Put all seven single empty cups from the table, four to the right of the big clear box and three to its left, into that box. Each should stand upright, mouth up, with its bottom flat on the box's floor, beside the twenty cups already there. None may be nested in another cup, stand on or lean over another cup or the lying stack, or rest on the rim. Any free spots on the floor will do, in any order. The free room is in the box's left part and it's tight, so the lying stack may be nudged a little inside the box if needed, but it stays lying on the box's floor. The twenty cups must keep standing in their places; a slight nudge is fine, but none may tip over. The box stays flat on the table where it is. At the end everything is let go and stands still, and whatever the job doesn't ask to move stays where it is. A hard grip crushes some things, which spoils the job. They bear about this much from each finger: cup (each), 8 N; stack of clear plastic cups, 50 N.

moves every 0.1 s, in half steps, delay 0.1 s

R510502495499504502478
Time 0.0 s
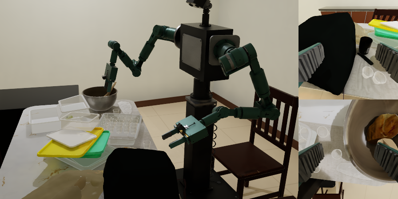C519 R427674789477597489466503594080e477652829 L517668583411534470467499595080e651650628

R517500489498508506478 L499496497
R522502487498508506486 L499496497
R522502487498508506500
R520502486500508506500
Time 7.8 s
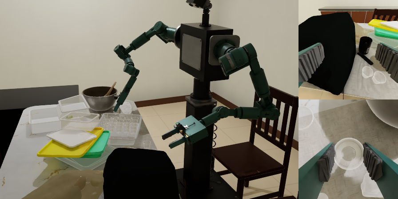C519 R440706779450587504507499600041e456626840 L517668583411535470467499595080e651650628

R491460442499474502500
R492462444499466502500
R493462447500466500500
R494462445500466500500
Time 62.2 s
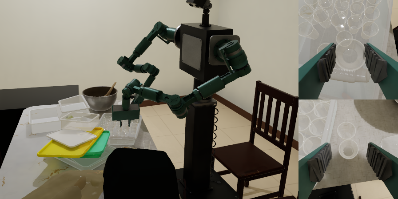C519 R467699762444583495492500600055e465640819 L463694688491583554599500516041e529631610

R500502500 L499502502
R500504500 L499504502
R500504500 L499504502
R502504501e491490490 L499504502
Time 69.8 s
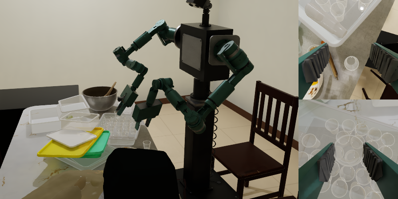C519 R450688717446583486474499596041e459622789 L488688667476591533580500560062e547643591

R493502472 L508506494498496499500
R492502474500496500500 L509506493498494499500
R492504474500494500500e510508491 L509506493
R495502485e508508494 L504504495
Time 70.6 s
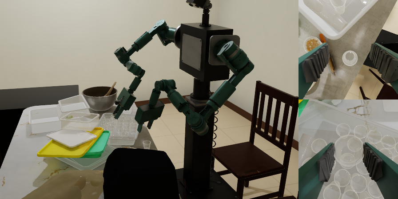C519 R447690707447583483469499595041e461622784 L491691664475592530577500564062e550645590

R492502474499496502500 L508508494498496499500
R492502474499496502500 L506508494
R492504474500496500500 L508508494501496498500
R490504473500496500500 L508508494501496498500
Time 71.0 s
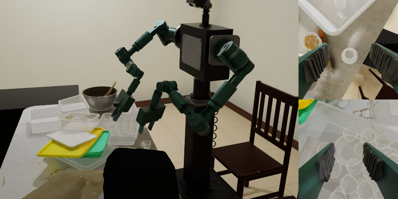C519 R445691702447583482466499594041e463621781 L493693663475592529575500566062e552646590

R495502483 L503506497
R495502485500498500500 L503506499498498499500
R491504478500496500500 L503510497
R490504473 L503512497500496500500
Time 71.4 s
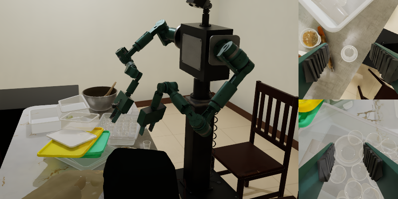C519 R444692697448583481463499593041e464621779 L493694662475593528574500568062e553647589

R492504474500496500500 L503512497
R492504474 L505510498
R491504478500496500500 L505510498498498499500
R496502488 L503506499
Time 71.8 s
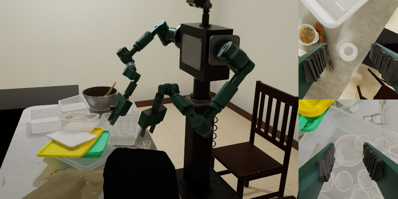C519 R442693692448583479461499592041e466620775 L495696661474593527572500569062e554648589

R493502489 L501506498
R490506486 L500508500
R490506486 L500508500
R491506488500498500500 L500506500
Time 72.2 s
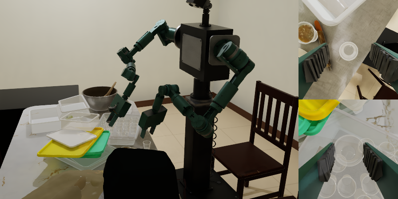C519 R440694689449583479460499592041e467620773 L495698661474593526572500570062e555648589

R493504489e507508498 L500506500
R493504491 L500506500
R494502494 L500504500
R495504496 L500504500
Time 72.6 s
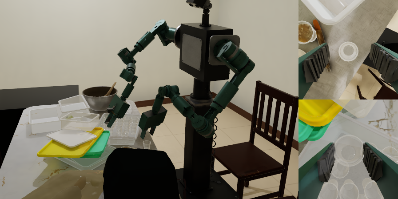C519 R438694687448583478459499591041e469620772 L495699661474593526572500570062e556648589

R493504495 L500504500
R493504495 L500504500
R495504496 L500504500
R495504496
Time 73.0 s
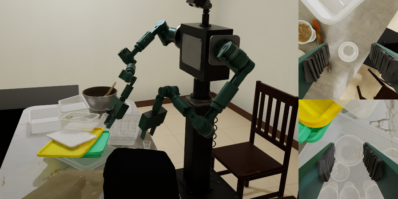C519 R437695686449583478459499591041e470620771 L495700661474593526572500570062e556649589

R494504498 L500502500
R496502499 L500504500e506506506
R496502499 Le506506506
R497502497 L502504501
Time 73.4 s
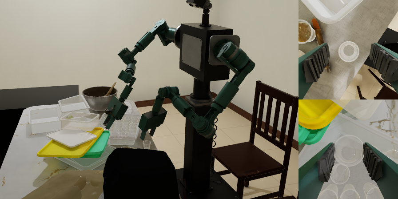C519 R436696686449583478459499591041e470620771 L495700661474593526572500569062e557649590

R497502497
R496502499
R496502499 L500502500
R496502499
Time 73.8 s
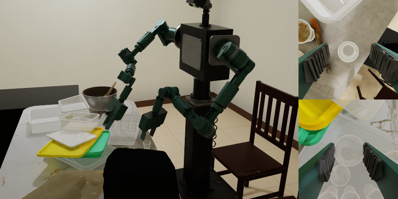C519 R435697685449583478459499591041e470620770 L495701661474593526572500569062e557650590

R496502499 L500502500
R495502496 L500504500
R497502497
R496502499
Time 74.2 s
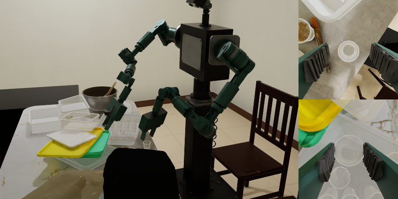C519 R434697685449583478459499591041e471620770 L495701661474593526572500570062e557650590

R496502499 L500502500
hold
hold
hold
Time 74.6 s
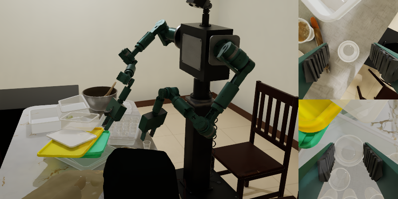C519 R434698685449583478459499591041e471620770 L495701661474593526572500570062e557650590

hold
R503506499498498499500 L498506499501498498500
R505512498 L498510499
R503518499 L498512499
R503522499 L499516497
R503524499 L501520498
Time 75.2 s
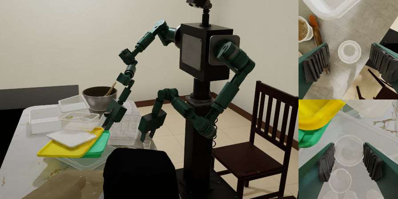C519 R434700684449583477459500591041e472621770 L494704661475593526571500570062e558650590

R500526500 L500522500
R500528500 L500522500
R502518501 L500512500
R502512501 L500508500
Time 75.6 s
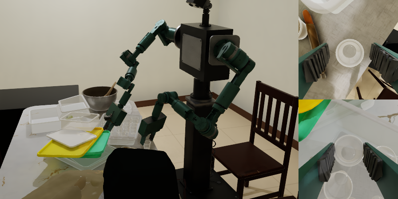C519 R434706684449583477459500591041e474623769 L495708661475593526571499570062e559651590

R500516500 L500510500
R500514500 L500510500
R500510500 L500508500
R500506500 L500504500502500501483
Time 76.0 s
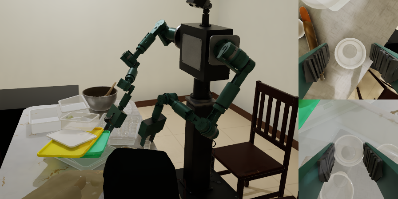C519 R434708684449583477459500591041e475623768 L494710661475593526571500570062e560651590

L500504500502500501483
R500500500500500500507 L500502500500500500485
R500500500500500500507 L500500500500500500491
L500500500500500500495
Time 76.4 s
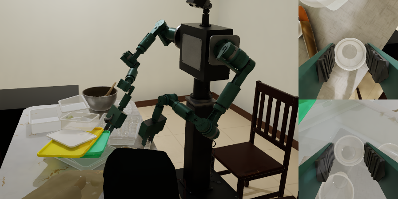C519 R434709684449583477459500591046e475624768 L495711661475593527571499570042e560652590

hold
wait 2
R498482499 L499482504
R497464497 L495464507
R500452511 L484450520500486500500
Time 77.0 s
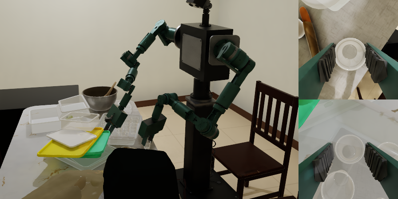C519 R435707684449583477459500591048e474623769 L494708661475593526571500570041e559651591

R504444525501498498500e464504542 L475442534500476500500
R512442551501482496510e441510581 L473440541500472500500
R517446578501472496510 L473440541500470500500
R520448581501468496500 L475444540499472502500
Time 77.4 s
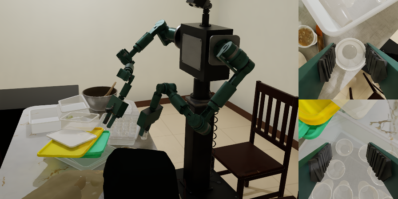C519 R437694691453584472450501587056e465622780 L489696668471593522557499582041e552650600

R514448581503468497500 L475446540499472502500e469492574
R509460565503476497500 L480456531500478500500e476492562
R506470549503482499500 L485466524502484501500
R503484527500490500500 L492484512502490501500
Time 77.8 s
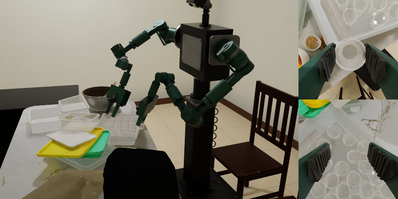C519 R440685706462586465433500574058e453619799 L485686675466593515541500591041e545648613

R501496504 L499496504
hold
hold
hold
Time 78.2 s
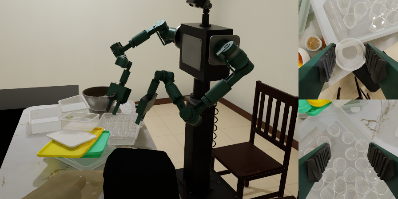C519 R441683708463585464431501572058e451617803 L484684676466593515538499592041e544647615

hold
R502502511503496499500 L497502503
R506504524503492499500 L494502506498496499500
R507506528503492499500 L492502510
R505506527503492499500 L493502513500496500500
R505508527501490498500 L494502511500494500500
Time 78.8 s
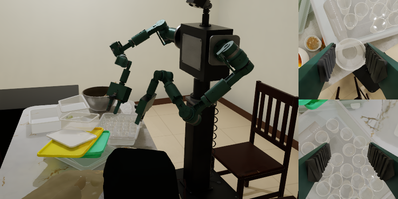C519 R442684712465586463427500569058e450617807 L483685677466593513536500593041e544647617

R505508527501490498500 L492500510
R507506528502492501500 L492502510500496500500
R505504517 L495502507
R503506516501494498500 L497500508500498500500
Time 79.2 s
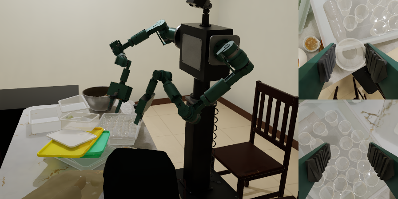C519 R443685718468587462423500564058e448616814 L482686679466593512532500595041e543646620

R505506523501490498500 L495502509500496500500
R507506528503490499500 L492502510499494502500
R508508526503490499500 L492502510499494502500
R506508525500492500500e501504532 L493502513500496500500e488490504
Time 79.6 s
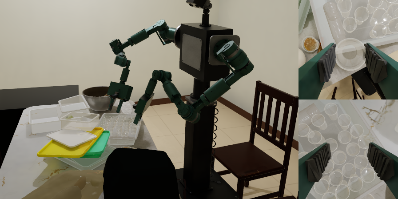C519 R444686722472587461419500558058e448615819 L480686681465593510529501596041e542646622

R507508528500492500500e503506533 L493502513500496500500e487488502
R507508528503490499500 L492502510500494500500
R505506521503492499500 L495502507
R505506521501492498500 L495502509500496500500
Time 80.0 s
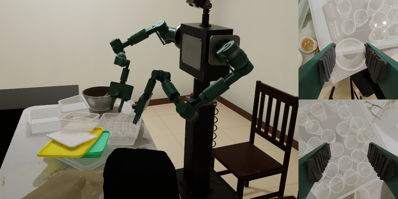C519 R446688728475588460415499552058e448615826 L479687683465593508525501597041e541644624

R506506525501490498500 L492502510
R505508527500490500500 L494502511500496500500
R506508525500492500500 L494502511500494500500
R508508526503492499500 L494504511500494500500e487486500
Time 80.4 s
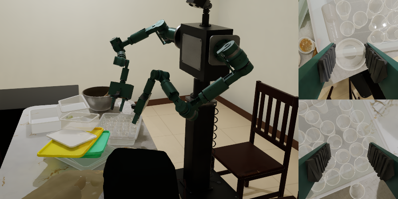C519 R447689733478588458411500546058e448613832 L478688685465593507522501598041e540644626

R508506526503490499500 L492504510502494501500e484486497
R508506526501490498500 L492504510
R505506521500492500500 L495502509500496500500
R505506523502492501500 L495504507
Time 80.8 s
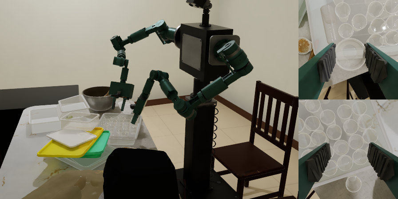C519 R449691738482589458408500539058e448611838 L476688687464593506518500598041e538642627

R506506525503492499500 L495506509500496500500
R508508526503492499500 L495508509500494500500
R508508526500490500500 L495506509e487486502
R507508528500490500500 L495506509500496500500e484484497
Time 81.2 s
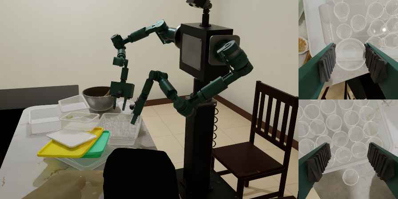C519 R450692743485589458406500533058e448610842 L475690688464593505514500599041e538641629

R505508527503490499500 L493506508500494500500
R504504518503492499500 L494506504
R505504521500494500500e507502522 L499508504
R506508524500494500500e508502524 L499510504500498500500
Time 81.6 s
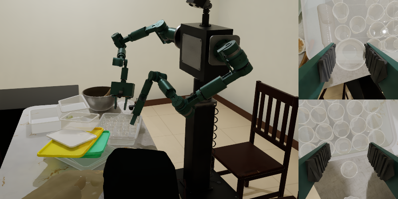C519 R451694748488590457403500526058e449608847 L474691689464593504511500599041e536639629

R505508523503496499500 L499510504
R505506521501494498500 L499508502500498500500e489490494
R506506519 L499508502e487488493
R504506518502496501500 L497508501500498500500
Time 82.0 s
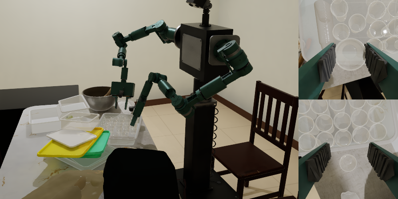C519 R453695753491590457402500522058e450607852 L474693690464593503510500600041e535639630

R503506516 L499506502
R502504511500496500500 L499504502
R503504510 L499504502
R501506509 L500506500e492490493
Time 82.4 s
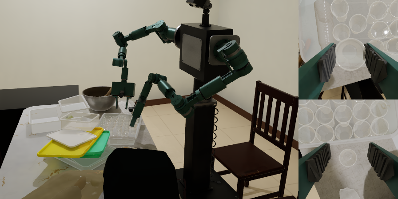C519 R453696756492590457402500519058e451606854 L473694690464593503509501600041e535638629

R503508510 L500506500e490490492
R504506508
R502506507 L500502500
R500506506 L500504500
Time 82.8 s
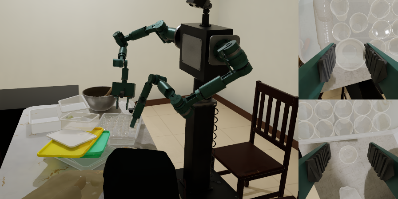C519 R454697758492590458402500519058e451606856 L473696690464593503509501600041e534637628

R502506507 L500504500
R502504505 L499502502
R501504503 L499502502e489488494
R500504500 L500504500e487488493
